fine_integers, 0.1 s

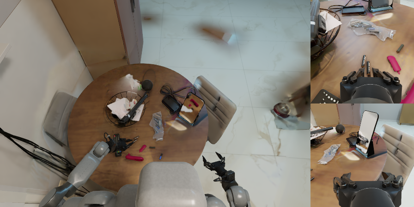R 298 -330 179, 80 21 -56, 25 -97 0, 89. L 431 190 23, 42 -58 -69, -81 -59 0, 24. Camera 19 -13 1325, 50 2 -87, 0 -100 -2
29763,-32982,17937,-26530,-3349,-14018,8940,43123,18959,2275,23190,-11872,9893,2394

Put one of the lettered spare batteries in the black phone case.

29763,-32982,17937,-26530,-3349,-14018,8940,43111,18940,1581,23190,-11869,9868,2416
